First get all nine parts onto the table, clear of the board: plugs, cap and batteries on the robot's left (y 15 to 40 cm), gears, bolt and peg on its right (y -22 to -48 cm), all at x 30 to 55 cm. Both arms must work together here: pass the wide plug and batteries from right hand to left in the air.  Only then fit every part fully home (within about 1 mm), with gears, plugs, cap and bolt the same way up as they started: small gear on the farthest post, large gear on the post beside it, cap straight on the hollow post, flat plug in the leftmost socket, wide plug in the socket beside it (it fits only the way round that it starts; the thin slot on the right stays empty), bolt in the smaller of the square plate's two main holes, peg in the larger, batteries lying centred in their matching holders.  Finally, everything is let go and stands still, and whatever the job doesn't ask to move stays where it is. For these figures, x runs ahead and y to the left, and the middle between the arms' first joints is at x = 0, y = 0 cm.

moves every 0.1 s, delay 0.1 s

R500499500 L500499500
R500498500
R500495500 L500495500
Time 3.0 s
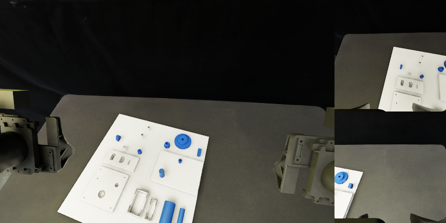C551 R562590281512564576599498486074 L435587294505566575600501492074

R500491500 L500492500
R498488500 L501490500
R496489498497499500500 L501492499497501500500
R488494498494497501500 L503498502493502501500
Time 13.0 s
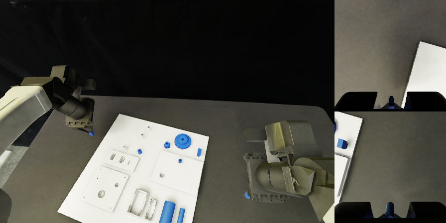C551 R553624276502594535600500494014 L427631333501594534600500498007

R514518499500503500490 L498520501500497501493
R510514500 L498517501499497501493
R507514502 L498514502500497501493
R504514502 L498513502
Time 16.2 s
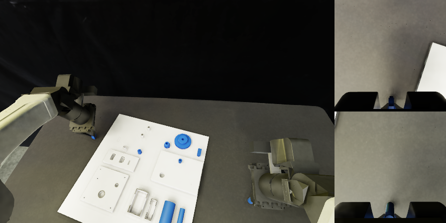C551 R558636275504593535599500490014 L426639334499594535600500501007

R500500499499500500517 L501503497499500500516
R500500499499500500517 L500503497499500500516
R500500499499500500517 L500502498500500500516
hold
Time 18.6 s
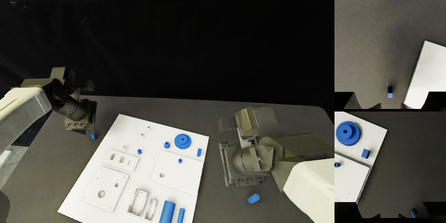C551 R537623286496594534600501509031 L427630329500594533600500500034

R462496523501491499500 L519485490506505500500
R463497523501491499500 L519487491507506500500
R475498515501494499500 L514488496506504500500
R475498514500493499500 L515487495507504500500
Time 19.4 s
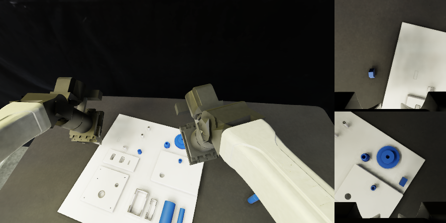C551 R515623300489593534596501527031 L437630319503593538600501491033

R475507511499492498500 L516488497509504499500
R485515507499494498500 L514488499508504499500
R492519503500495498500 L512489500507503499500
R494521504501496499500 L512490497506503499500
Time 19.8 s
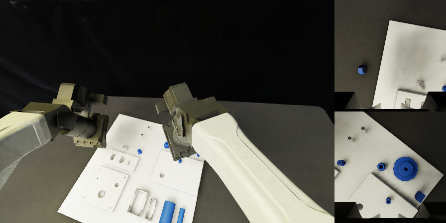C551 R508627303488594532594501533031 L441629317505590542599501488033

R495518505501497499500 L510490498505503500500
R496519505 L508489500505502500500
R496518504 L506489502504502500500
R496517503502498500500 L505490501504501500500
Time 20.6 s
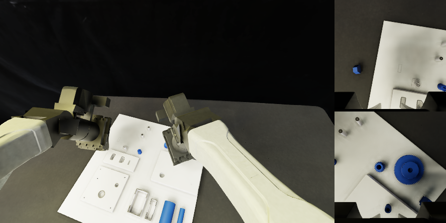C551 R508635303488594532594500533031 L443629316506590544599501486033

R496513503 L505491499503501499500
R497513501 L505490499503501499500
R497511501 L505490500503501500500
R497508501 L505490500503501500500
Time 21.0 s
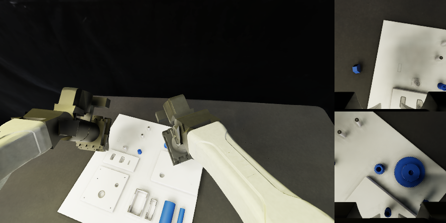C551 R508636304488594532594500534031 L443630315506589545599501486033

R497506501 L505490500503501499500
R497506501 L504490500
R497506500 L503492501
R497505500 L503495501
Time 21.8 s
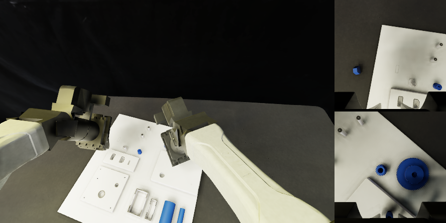C551 R507638304488594533593500536031 L444627316506588547599501485033

hold
hold
R500499500500501500470 L500500500
R500499500500501500470 L500499500
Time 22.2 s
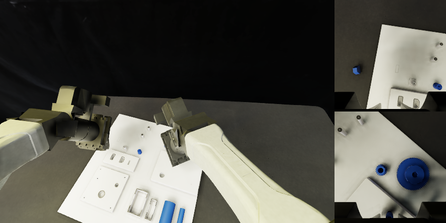C551 R507638304488594533593500536017 L444627315506588547599501485033

R500499500500501500484 L500497500
R501499500500501500491 L500496500
R501499500500501500491 L500492500
R501498500500501500491 L500489500
R501493500 L502486500
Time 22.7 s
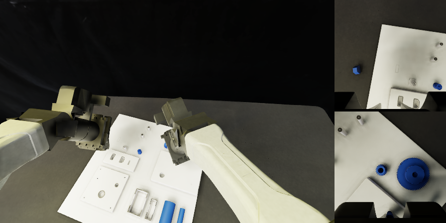C551 R507638304488594533593500536010 L444627315506588547599501485033

R500488500 L504482502500501501500
R501476500 L510480503500503500500
R501464500 L514480502500504500500
R508461499501502500491 L522486501498506501500
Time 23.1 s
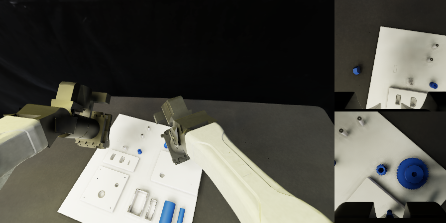C551 R507635304488594532593500536010 L446623316507588547599501484033

R515463497501504500491 L528491499496507501500
R529472491500507499491 L533497499495508501500
R541475489501511500491 L534505499494509502500
R539477491502511501491 L524513496492506502500
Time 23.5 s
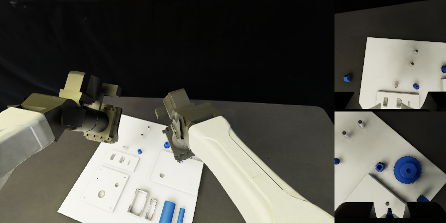C551 R511630302490595531595500533010 L457617317512587548597501475033

R540481491503511501491 L520515496492505503500
R539484493504511501491 L519514497493505503500
R541487490504512500491 L522512499494506502500
R544485492505513500491 L522516500495506502500
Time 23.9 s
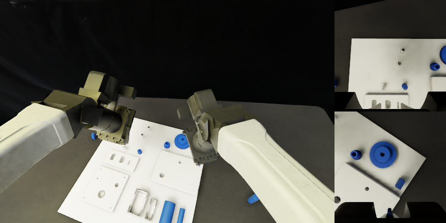C551 R524630297493595529598500522010 L464619316514589544595501469033

R546484495506513500491 L519520499495505502500
R546483495506513500491 L515524500495504502500
R546485495506513500491 L512526502496503502500
R546486494506512500491 L510527503497503502500
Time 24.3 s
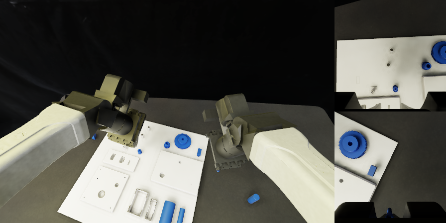C551 R539629294497595530600500508010 L469623315514590540593501464033

R544487493506512500491 L509527505498503501500
R542493493505511500491 L507531504498502501500
R539497494505510499491 L505536502497502501500
R530499497505507499491 L504535501497501502500
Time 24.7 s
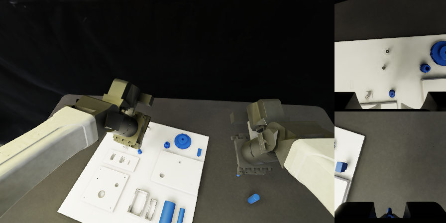C551 R553630290501595530600500494010 L471628316515590540593501463033

R521503500505505499491 L503532501497501501500
R514504503506502499491 L503526502
R511504504506501499491 L502523502
R511503505506501499491 L502521502
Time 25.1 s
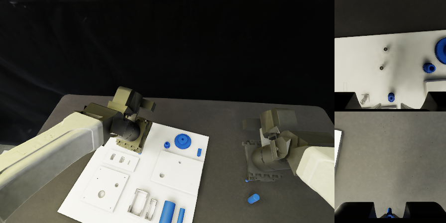C551 R558635288503595530599500489010 L472632316515590540593501463033

R509501506506501499491 L501521501497501501500
R507500507506500499491 L501521500497501502500
R505501506505500499491 L500521499497501502500
R504501506505500499491 L500521498497501502500
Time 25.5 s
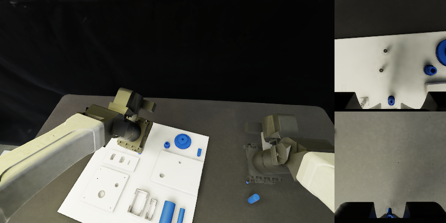C551 R559638288503595531599500488010 L472634317516590541593501463033

R504502505504500499491 L500521498497501502500
R504501504503500499491 L500519498497501502500
R504501504503500499491 L500519499497501501500
R504500503 L500518499497501501500
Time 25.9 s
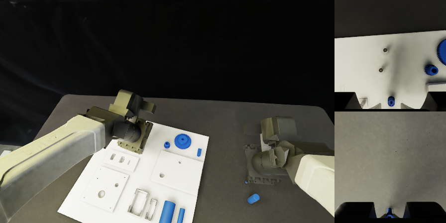C551 R559639289504594533599500488010 L472635317516590541593501463033

R504499502 L500518498496501502500
R504498502 L500517498496501502500
R504497502 L500517498496501502500
R504497502 L500513499497501501500
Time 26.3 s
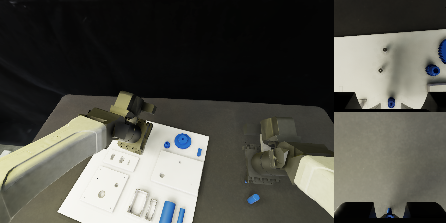C551 R559640289504594534599500488010 L472638316515591539593501463033

R504497501 L501505500
R503498501 L501499501
R502498500 L501497502
R500498500 L501497502
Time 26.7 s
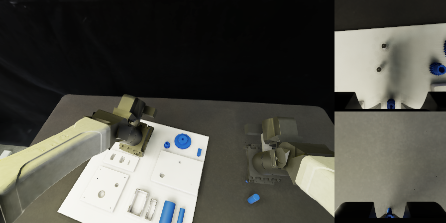C551 R560640290504594534599500488010 L472640316514592537593501462033

R500498500 L501497502
R500497500 L501497502
R500498500 L501497502
R500498500 L501497502
R500498500 L501497502
R500498500 L500498501
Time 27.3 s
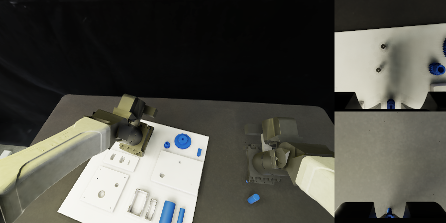C551 R560640290504594534599500488010 L472640316515592537592501462033

R500498500
hold
hold
hold
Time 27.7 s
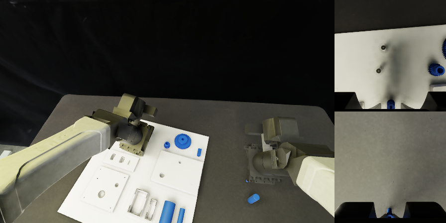C551 R560639290504594535599500488010 L472639316515591538592501462033

hold
R500501500 L500499500500500500466
L500499500500500500466
R500502500 L500500500500500500480
R500503500 L500500500500500500490
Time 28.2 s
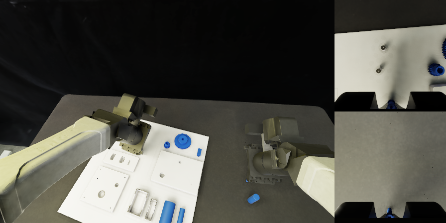C551 R560639290504594535599500488010 L472639316515591538592501462010

R500503500 L500499500500500500490
R500502500 L500499500500500500490
L500496500
L500494500
R500501501500500500518 L498488500
R500501501500500500518 L497484500
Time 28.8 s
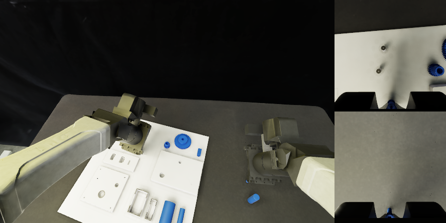C551 R560640290504594535599500488010 L472639317515591538592501462010

R500501501500500500517 L493478501500498500490
L490473502
R500499500 L481472504500495500490
R500497500 L471472508500493500490
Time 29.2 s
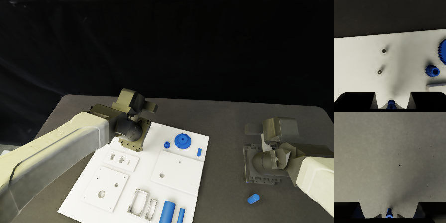C551 R560640290504594535599500488027 L472634318515591538593500462010

R500487500 L459477511500490501490
R500476500 L454481513500489501490
R500476500 L465486508500492501490
R497467501 L466489508500493501490
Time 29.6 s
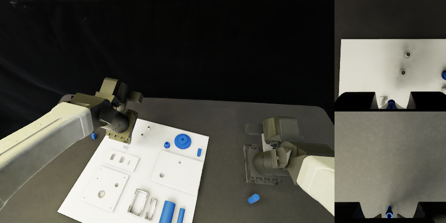C551 R560637290504594534599500488027 L460630323511591540596501472010

R493463498502500500500 L465492509500492500490
R492468496 L470493508500493500490
R483474491504502499500 L464495512499492500490
R472481486506503499500 L460498513499491501490
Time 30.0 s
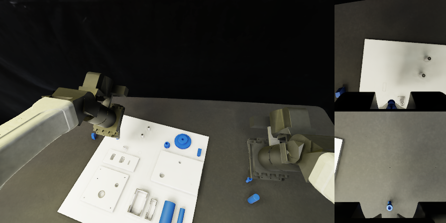C551 R559629290504593538599500488027 L450627326508591542598501480010

R472488485505503499500 L467502511498492501490
R468494484507505499500 L468508508496492501490
R468497486510507499500 L468512505495493501490
R466499484511508498500 L467512506495492501490
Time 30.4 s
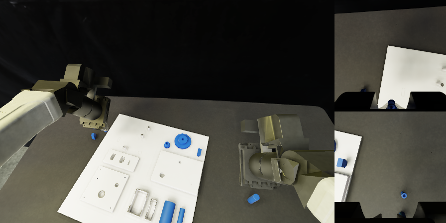C551 R549626283506590543599500488027 L441625332505590544599501488010

R461496485513508498500 L464510507496491501490
R461494490515509498500 L463509509496491501490
R463495490516510498500 L464509508496491501490
R477496496512510499500 L475510503496494500490
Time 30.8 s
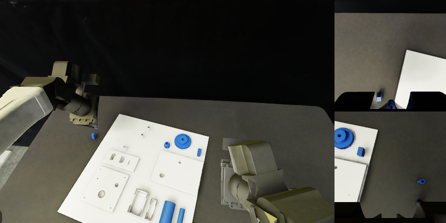C551 R535626276508585553599499487027 L430625336501590545600501496010

R478496495512510499500 L477512501495494500490
R476496493513511499500 L476513501495494500490
R468496486514510498500 L472513505496492500490
R475496490510508499500 L477513502496493500490
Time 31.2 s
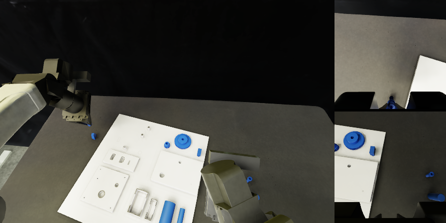C551 R525626272512579561598498483027 L424626339499590544600501501010

R477495493511510499500 L478514501495494500490
R477496492513512499500 L480516501495494500490
R470497486514510498500 L480518503496494500490
R465503482513509498500 L479525500496494500490
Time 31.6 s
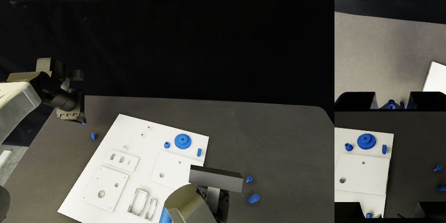C551 R515625268515572568598499479027 L418627342497590544600501505010

R470507485513511497500 L479530499495494500490
R484509491510511497500 L485526500496495500490
R493518494507510497500 L490527500497496500490
R499520498506509498500 L493524501498497500490
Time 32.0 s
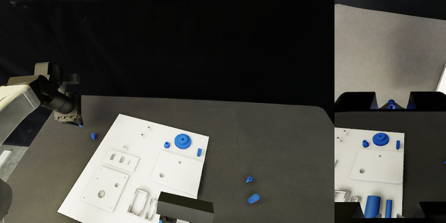C551 R505627263518564574597501476027 L414632341496591541600501508010

R499526499505507497500 L494521501499497500490
R498521498503504498500 L494520499498497500490
R497516500503503499500 L495522497497497500490
R497512503503503501500 L495522497497497500490
